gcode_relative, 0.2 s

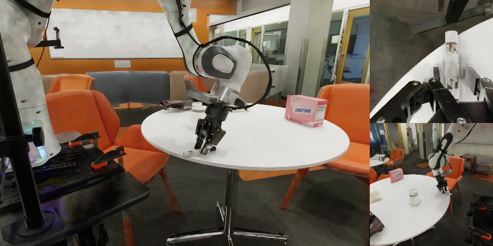R 436 -234 18, -40 12 -91, 29 96 0, 41. Camera -69 -721 328, 63 71 -30, 75 -66 0

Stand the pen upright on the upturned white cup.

G91 G1 X-0.2 Y0.6 Z0.0 A0.0 B0.0 C0.0 S41.8
